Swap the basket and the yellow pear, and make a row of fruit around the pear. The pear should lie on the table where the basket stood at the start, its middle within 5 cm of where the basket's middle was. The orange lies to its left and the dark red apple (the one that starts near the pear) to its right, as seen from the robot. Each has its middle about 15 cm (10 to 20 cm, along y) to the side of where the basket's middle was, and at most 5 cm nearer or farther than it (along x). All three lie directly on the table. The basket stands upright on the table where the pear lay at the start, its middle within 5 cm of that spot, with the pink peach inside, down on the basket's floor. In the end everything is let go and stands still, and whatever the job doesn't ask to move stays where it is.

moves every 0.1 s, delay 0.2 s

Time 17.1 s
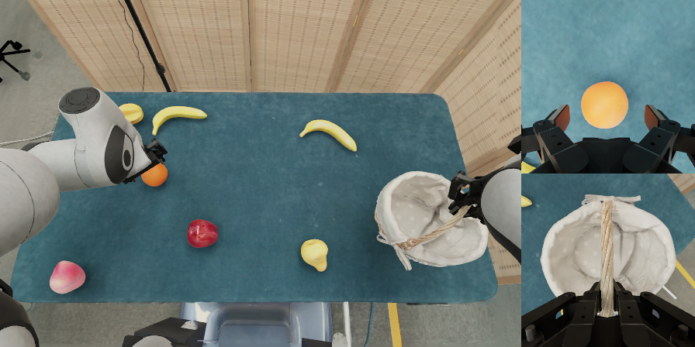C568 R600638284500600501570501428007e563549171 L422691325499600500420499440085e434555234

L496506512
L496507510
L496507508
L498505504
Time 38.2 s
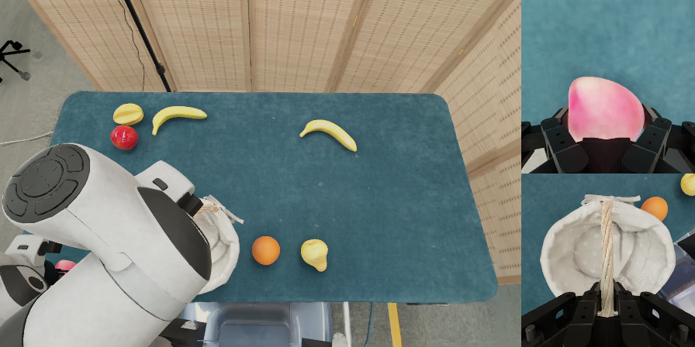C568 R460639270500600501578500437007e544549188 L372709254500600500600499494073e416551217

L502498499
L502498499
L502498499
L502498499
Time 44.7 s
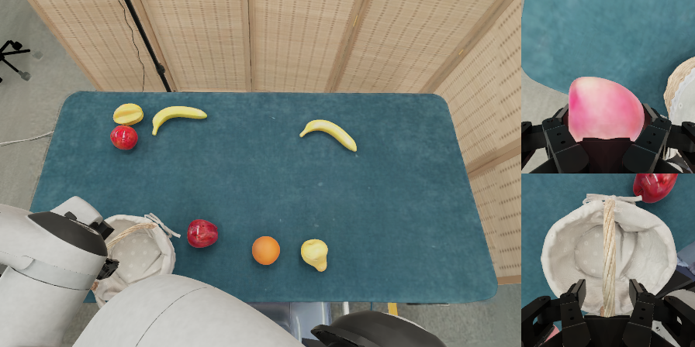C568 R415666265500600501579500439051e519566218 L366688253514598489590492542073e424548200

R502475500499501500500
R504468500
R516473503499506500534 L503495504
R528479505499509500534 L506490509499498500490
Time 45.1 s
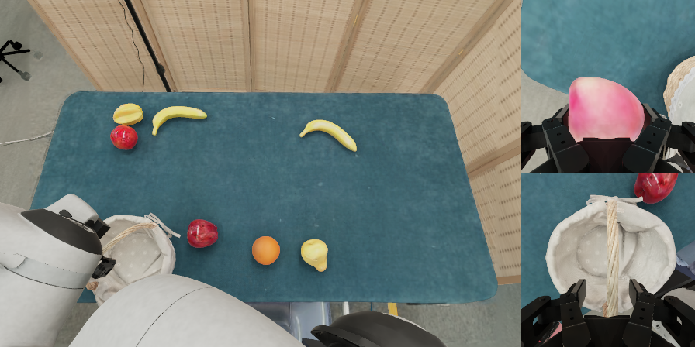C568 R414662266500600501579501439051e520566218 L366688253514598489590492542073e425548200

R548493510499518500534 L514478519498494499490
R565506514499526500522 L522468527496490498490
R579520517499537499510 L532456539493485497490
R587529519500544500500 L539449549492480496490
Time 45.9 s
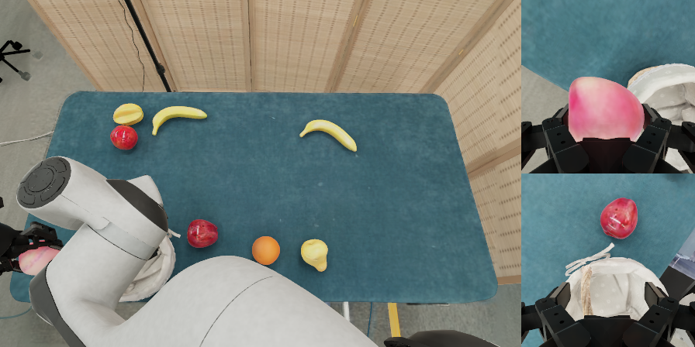C568 R443671281502600500537499407085e530560216 L381670269519597484577495564073e431548195

R544547500501534501500 L551498522492485495490
R530543497500527501500 L545506509493488495490
R517533496500519502500 L534509501495491495490
R509526497501514501500 L526510497497493496490
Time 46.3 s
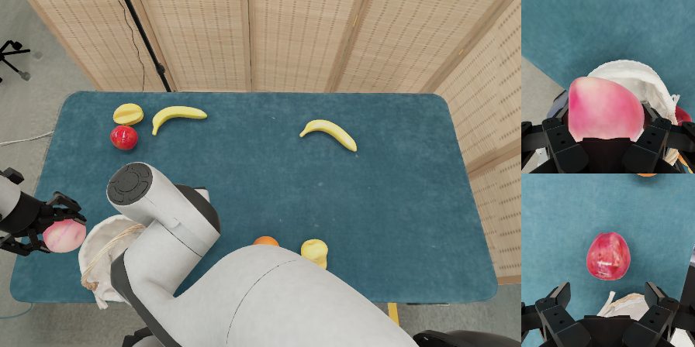C568 R458687284502600500502500400085e532561218 L397667276523595480565500576073e432548196

R506516498501509501500 L518507498498495496490
R505508498501507500500 L514503501499497497490
R505503498502505500500 L511500504500497497490
R506500499502504500500 L510499505501498498490
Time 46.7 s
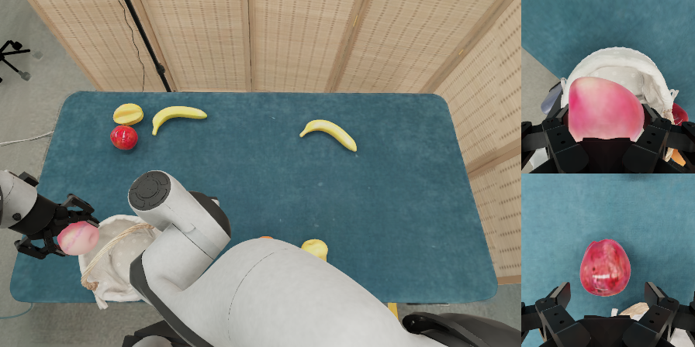C568 R459692283501600498496498400085e531562220 L400669274525594478562501578073e433548196

R506500499502504500500 L510499505501498498490
R507500499502504500500 L510499505501498498490
R506500499502504500500 L508500504
R506499498 L505500502
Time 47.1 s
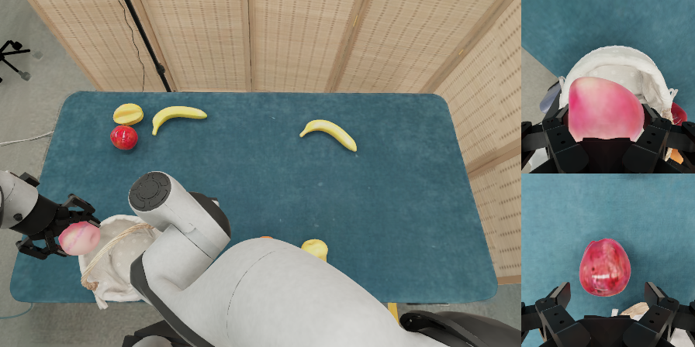C568 R459692284501600499494499400085e531562220 L401669275526594479562500579073e433548196

R504497497 L502500501
R504495498
R503494498
R502495499
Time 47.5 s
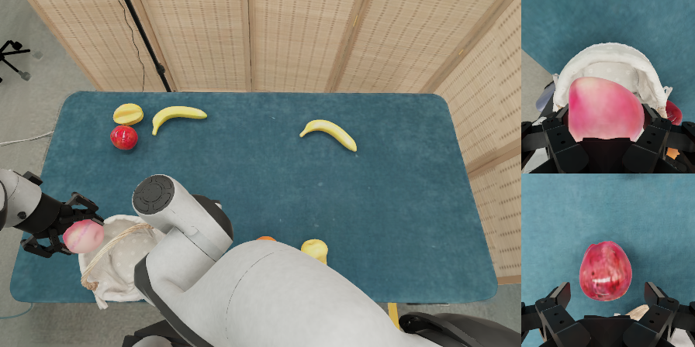C568 R460693283501600500491500400085e531562219 L403669276527594480561500579073e433548196

R501497499
hold
hold
R500502500
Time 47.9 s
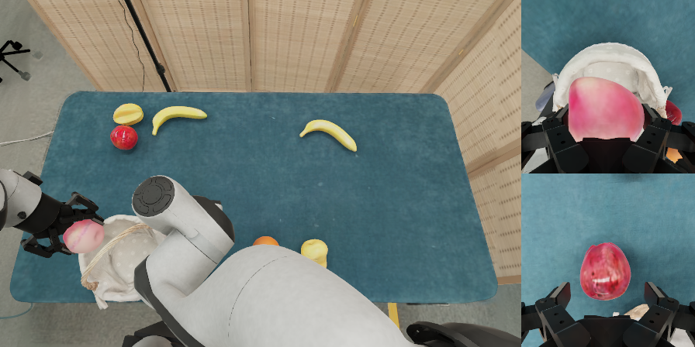C568 R461692283501600501491501400085e531561218 L403669276527594480561500579073e433548196

R499502500
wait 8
R497510502 L503508498
R494518503 L507516495
R493529505 L513531492
R490536507 L519543489
R491535508 L524551488
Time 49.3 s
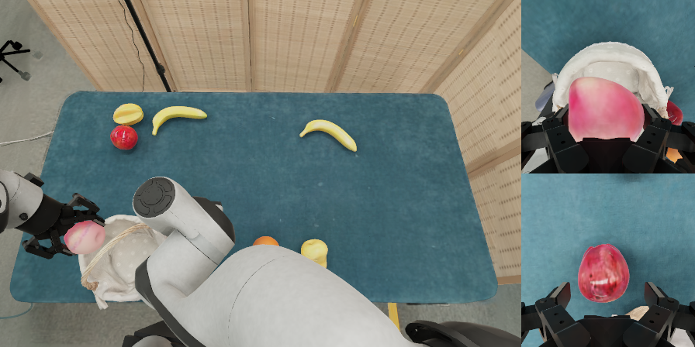C568 R461696282501600500491500400085e530562220 L404673274527594480560499580073e433548197

R491530509 L526555488
R492523509 L526556489
R493518510 L524555491
R493516509 L519548494498502499490
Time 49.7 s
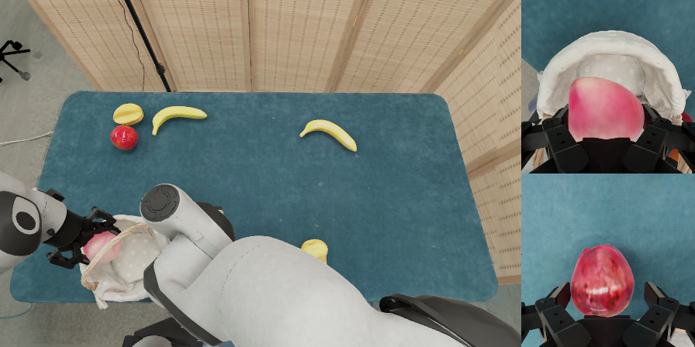C568 R460704282501600499491499400085e527566223 L410685270527595481559499581073e432548199

R494516509 L515541496498503499490
R494516508 L510534499499503499490
R494516508 L508530501499503499490
R494512508 L507529502499503499490
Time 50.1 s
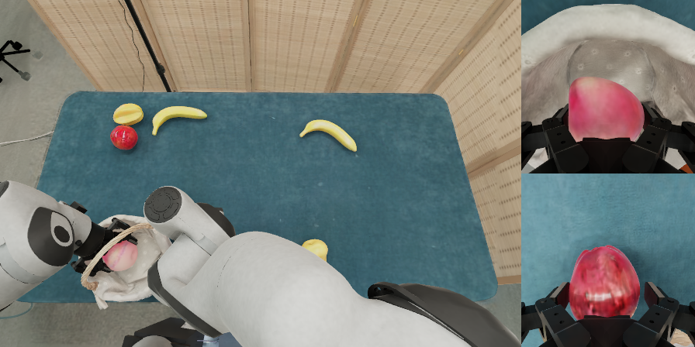C568 R460707282501600499491499400085e526568225 L414696267527594481559500581073e430548206

R493508509 L507529501499503499490
R493505509 L507527501500504499490
R493503509 L506525501500504499490
R494502508 L505519501499504499490
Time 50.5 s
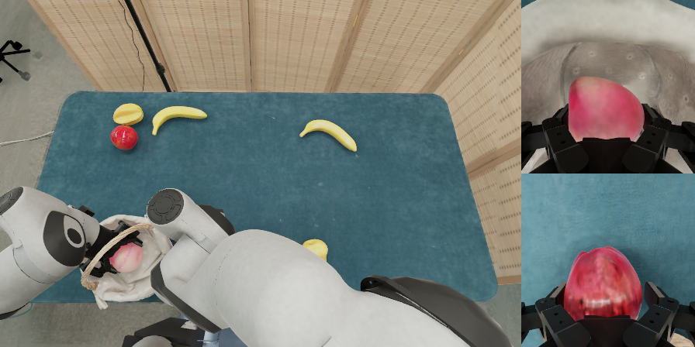C568 R460710282501600499491499400085e525569227 L415702266527594481558500581073e428549213

R495501508 L505514502499503499490
R495500507501499500493 L504510503500503499490
R496499505500499500493 L504508505500503499490
R498498503500500500460 L504508505500503499490
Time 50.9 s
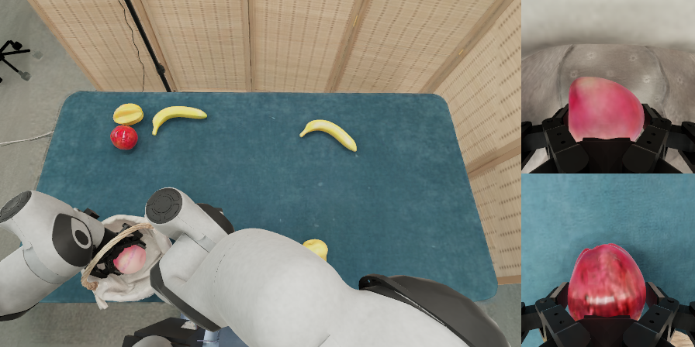C568 R459709283501600500491500400084e525569227 L415705266527594480558500581073e427550216

R499497502500500500460 L504508504500503499490
R500498501500500500460 L503508504500503499490
R501499500499500500460 L501506503
R501499500499500500460 L500504503
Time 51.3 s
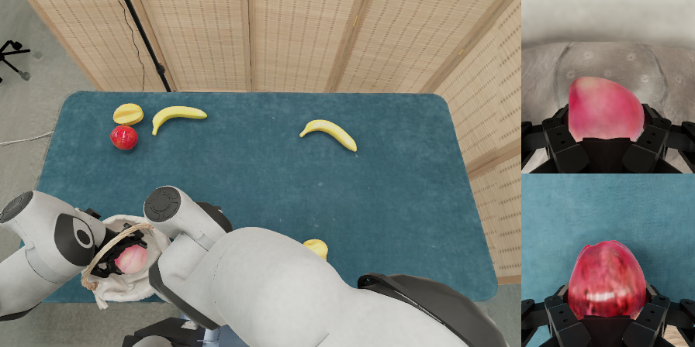C568 R458709284500600501491501400072e525569227 L416706266527594480560499580073e426550217

R501499500499500500460 L499501503
L498499503
L498499502
L498499501
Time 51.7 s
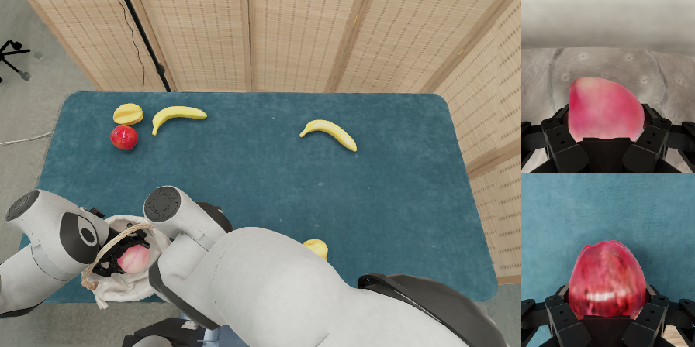C568 R458709284500600501491501400072e525569227 L417707266528594479561500579073e426551219

hold
L500499498
L500499498
R499499499 L500499498
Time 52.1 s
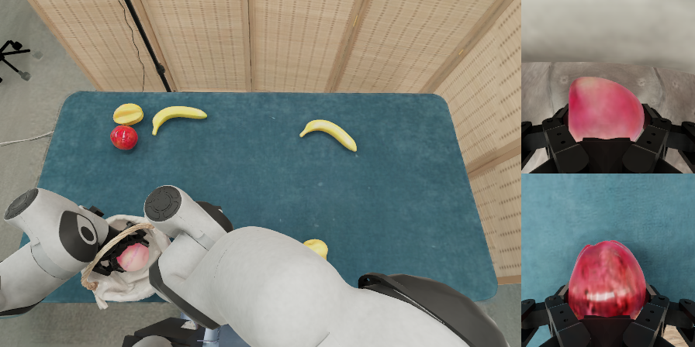C568 R459709285501600500491500400072e525569227 L416707267528594480561499579073e426551220

R498499498 L501499498
R498499498 L501499498
R499499498 L501499498
L501499498
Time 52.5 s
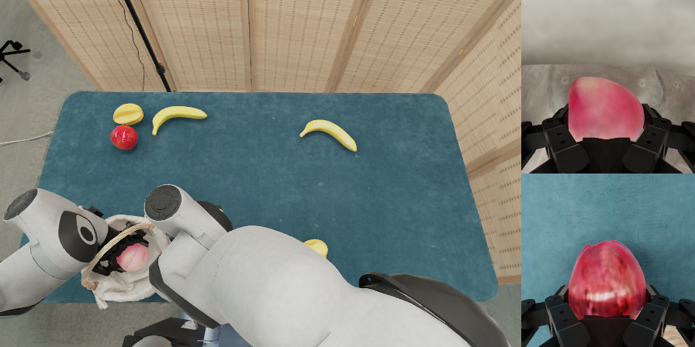C568 R459709284501600500491500400072e525569227 L416707267528594480561499579073e426551220

L501499498
L501499498
L501499498
hold
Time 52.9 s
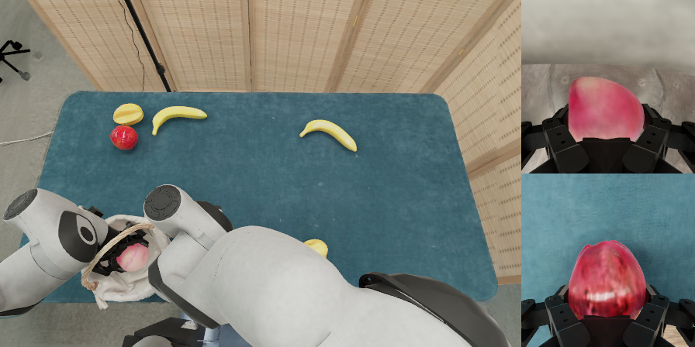C568 R458709284500600500491500400072e525569227 L416707267528594480561499579073e426551220

hold
R502491501 L500499499500500500514
R504483502 L500499499500500500512
R512464503 L500499499500500500512
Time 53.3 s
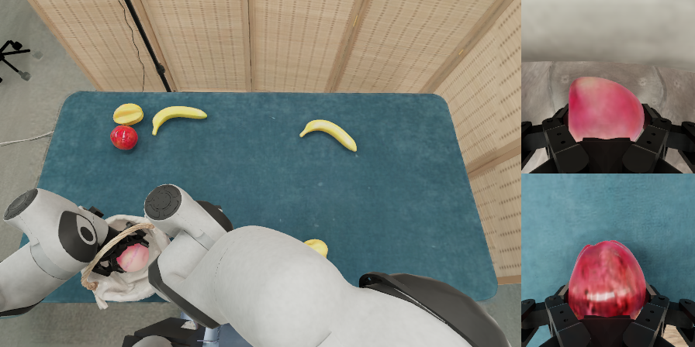C568 R458709284500600500491500400072e526569227 L416707267528594479561499579073e426551220

R520446504 L500499500500500501506
R539431502 L499492500
R556424499 L498486501
R577434491 L497478501
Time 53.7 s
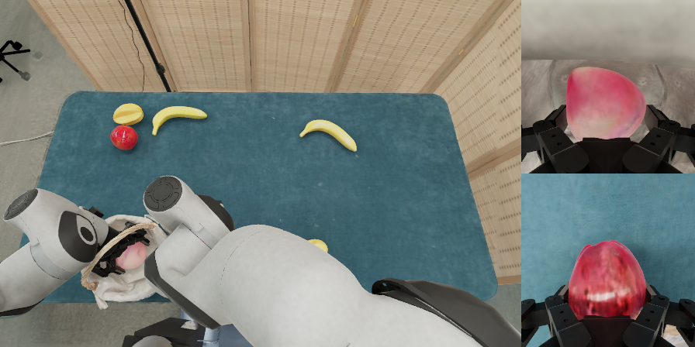C568 R462696287500600498492498400072e531563221 L416707267528594479561499579085e426550218

R592446484503500499490 L495472502
R601464478503500498490 L492467503
R604477475503500498490 L490465504
R605488474 L483456509
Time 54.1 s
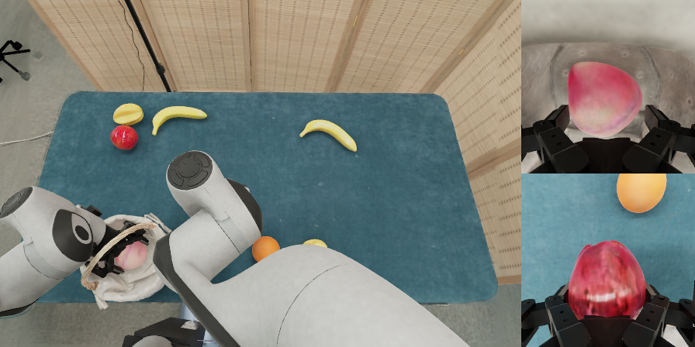C568 R481681287499600498492498400072e540555209 L417702267529593479561498579085e427549214

R603493474 L477447513
R601496475 L467433521500499503500
R599497476503501500490 L459423526500498503500
R598497477504501501490 L452423530499498503500
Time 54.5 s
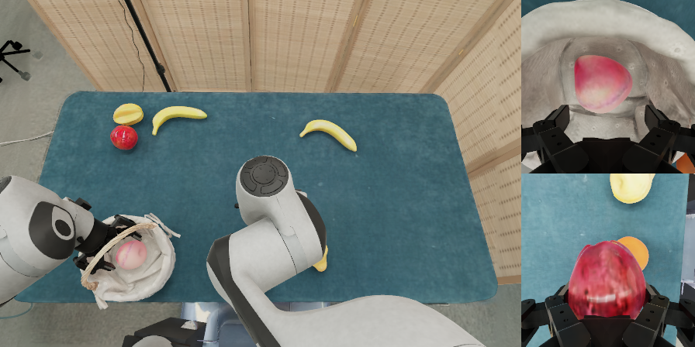C568 R515679281501600497493497400072e550549193 L413686271530593480562497578085e430548203

R596496477504501501490 L448427531499498504500
R595498477504501501490 L452441528498498504500
R594499478504501500490 L457453525497499504500
R593508478504501500490 L466469518496499504500
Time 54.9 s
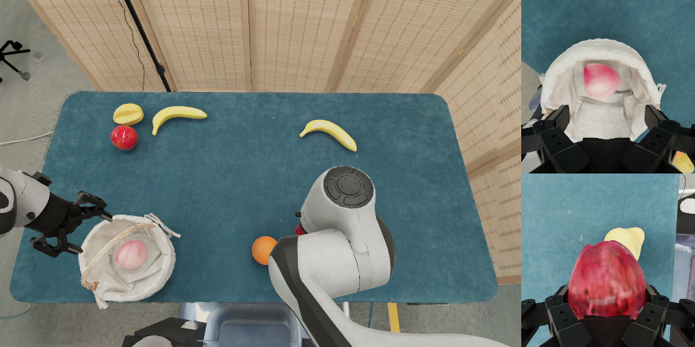C568 R540679277500600497492497400072e554548185 L403667279530594482561495579085e432548198

R592517479504500499490 L472481513496499503500
R581533481504500498490 L479493508495499503500
R571547482503499498490 L483500504495499503500
R549557487 L485504502495499503500
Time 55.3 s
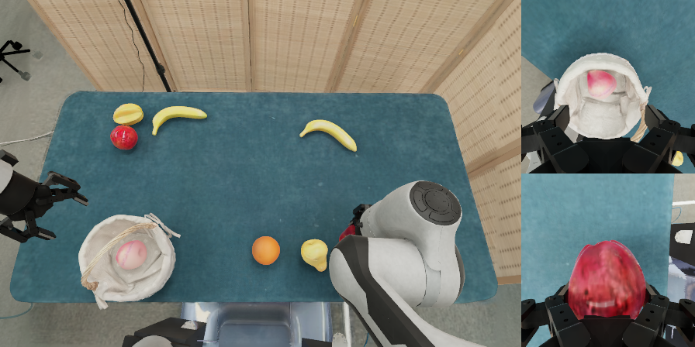C568 R570683272499600500491500400072e559548183 L397657284530594483561495579085e431548198

R532564491 L486504501496499503500
R517559495499499497490 L487503501496499503500
R508551498 L486502502496499503500
R504540500 L488502502497499503500
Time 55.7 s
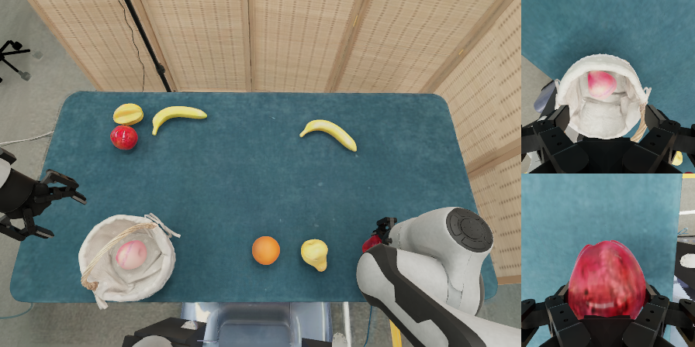C568 R580696269499600501492501400072e561549191 L397658284530594482562496579085e431548199

R502531502 L492501502497499502500
R501522504 L497501502
R500518505
R499512505 L502500500
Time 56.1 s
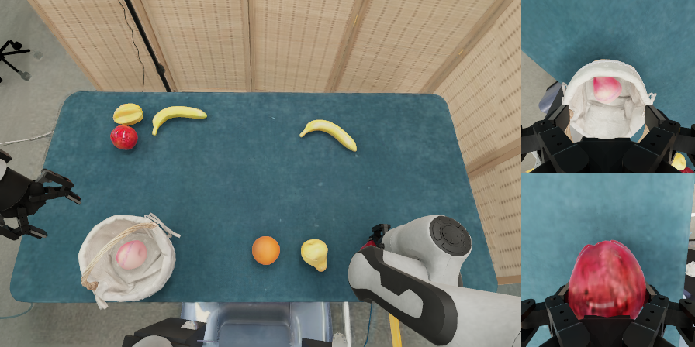C568 R581706267500600499491499400072e562551204 L393658284528594479561499579085e430548202

R499509505 L502499499
R499506505 L501499498
R500505504 L501499498
R500505504 L501499498
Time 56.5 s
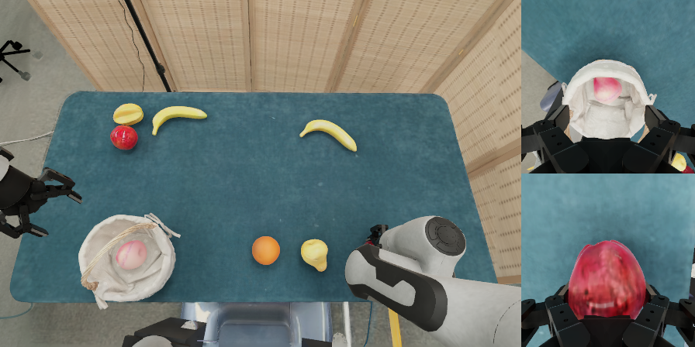C568 R581708268500600499492499400072e562552207 L394658285528594479561500579085e429548203

R500505503 L501499498
R499505503 L501499499
R500504502 L501499499
R500502501 L501499499
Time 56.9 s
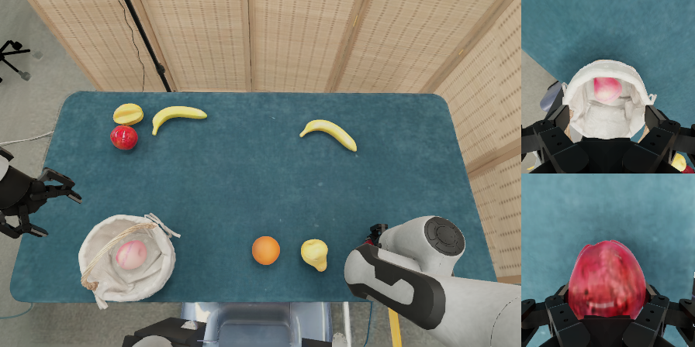C568 R581709269501600500492500400072e562553208 L393658285528594479561500579085e429548203

L501499499
L501499499
L501499499
L501499499
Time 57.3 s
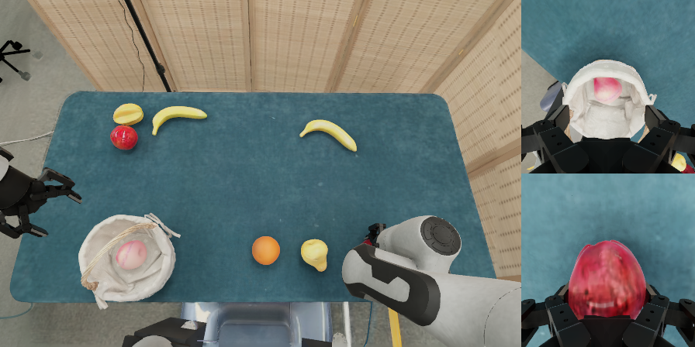C568 R581709269501600500492500400072e562553209 L393658285528594479561500579085e430548203

L501499499
L501499498
L501500498
L501501498
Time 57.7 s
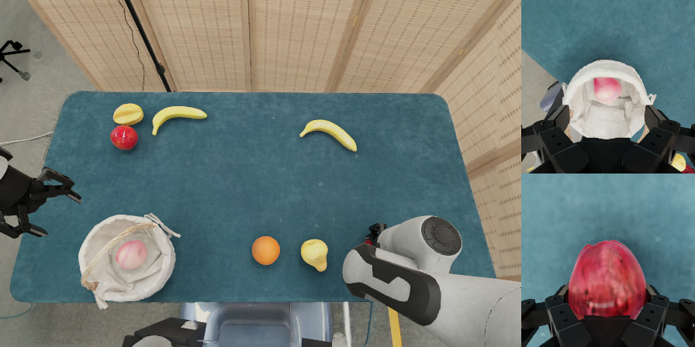C568 R581709269501600500492500400072e562553209 L393658285527594479561500579085e430548202

L501501498
hold
hold
hold
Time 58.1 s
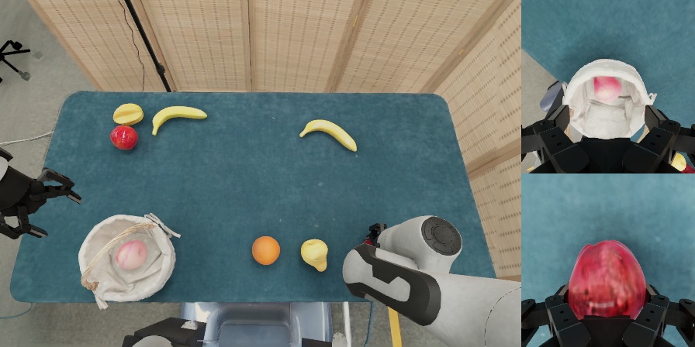C568 R581709269501600500492500400072e562553209 L394658284527594479561500579085e430548202

hold
R500500500500500500514
R500500500500500500513
R500500500500500500513
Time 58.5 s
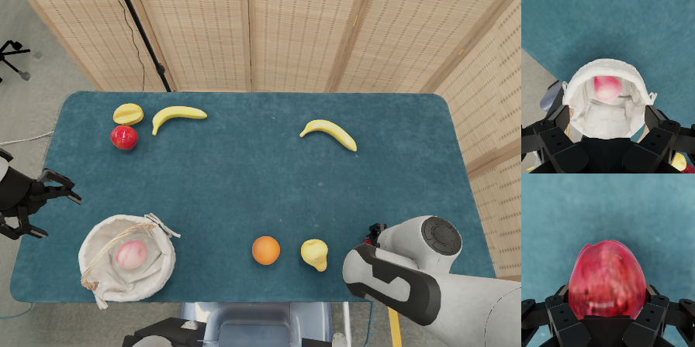C568 R581709269501600500492500400072e562553209 L394658284527594479561500579085e430548202

R500500500500500500509
hold
hold
hold
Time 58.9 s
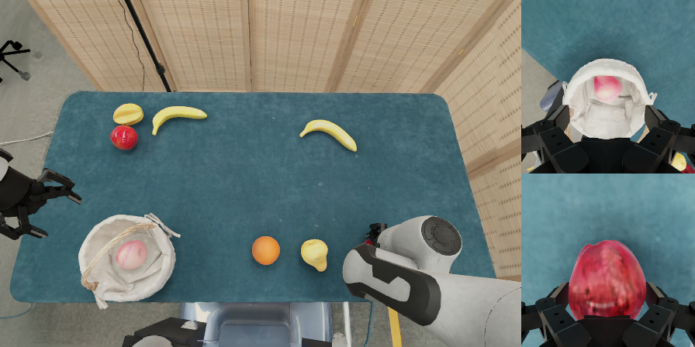C568 R581709269501600500492500400084e562552208 L394658284527594479561500579085e430548202

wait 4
R500491500
R500483500
R500462499
R500442499
R505423498
R510412497
R517418493
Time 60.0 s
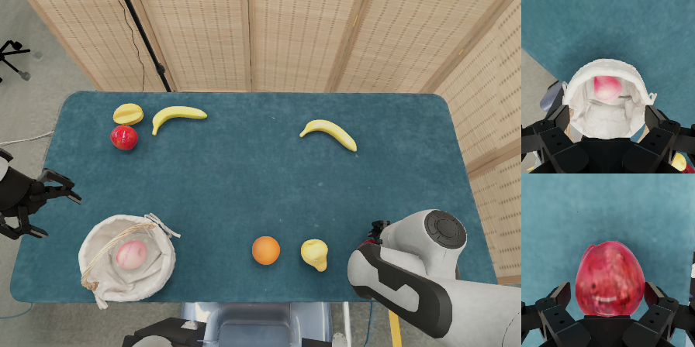C568 R582701270501600498491498400084e562551200 L394658284527594479561500579085e430548202

R523430491
R522451489
R519467489
R513482490
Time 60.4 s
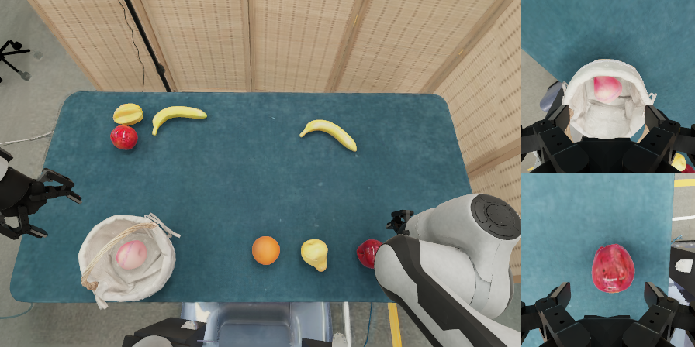C568 R587680271501600501490501401084e561548180 L394658284527594479561500579085e430548202

R508490492499497500500
R505494492499497500500
R504494493499497500500
R503494493499497500500
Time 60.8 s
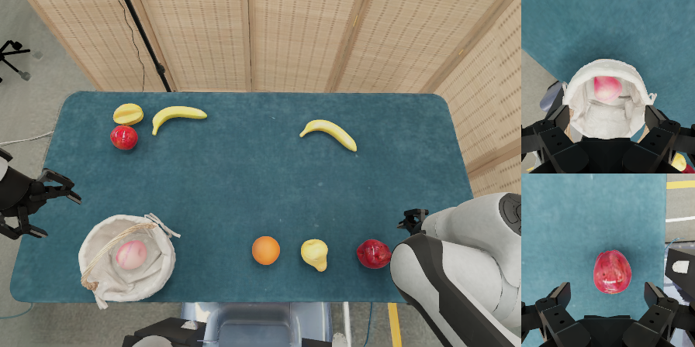C568 R589677270500600501489501401084e561548175 L394658284527594479561500579085e430548202

R504494493499497500500
R503494494
R503494495
R501495497
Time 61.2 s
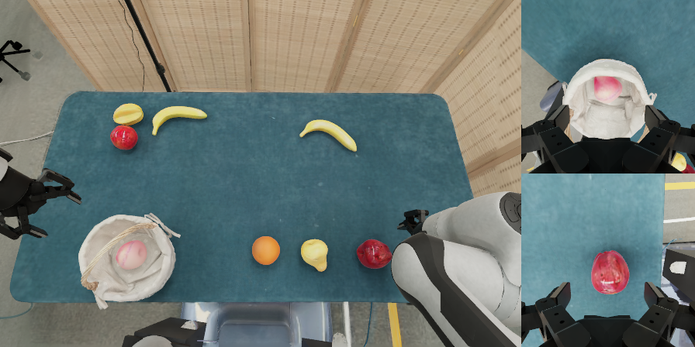C568 R590676269500600499491499400084e561548174 L394658284527594479561500579085e430548202

R499497498
R498499499
R498502499
R498503498
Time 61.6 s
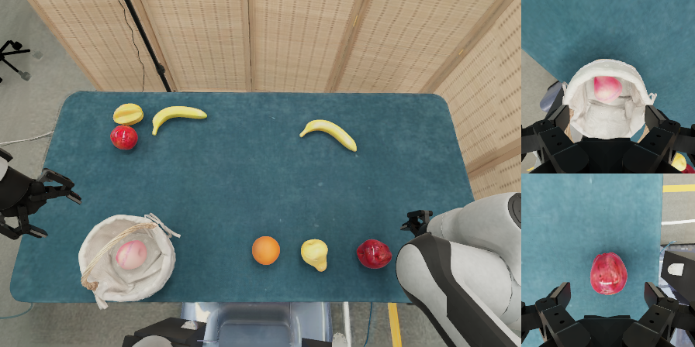C568 R590675269500600500491500400084e561549173 L394658284527594479561500579085e430548202

R498503498
R498503499
R499502499
hold
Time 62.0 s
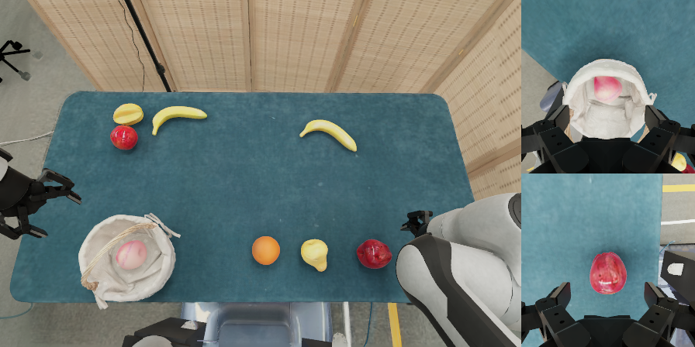C568 R590675268500600500491500400084e561549173 L394658284527594479561500579085e430548202

hold
hold
hold
hold
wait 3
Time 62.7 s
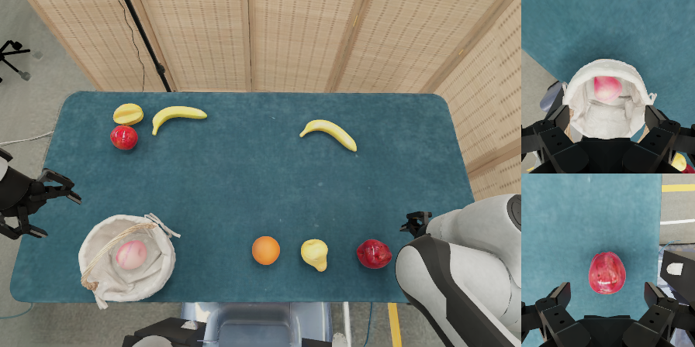C568 R590675268500600500492500400084e561549173 L394658284527594479561500579085e430548202

hold
hold
hold
hold
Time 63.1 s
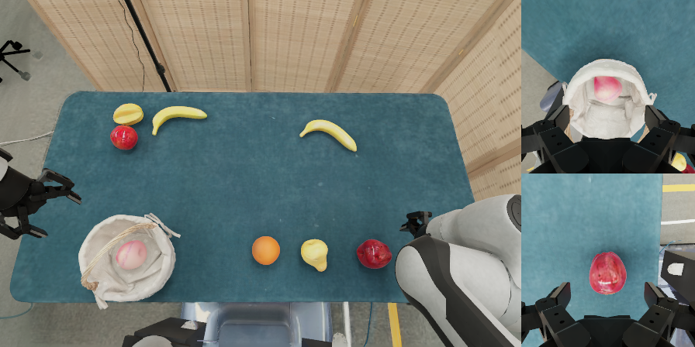C568 R590675268500600500492500400084e561549173 L394658284527594479561500579085e430548202

hold
hold
hold
hold
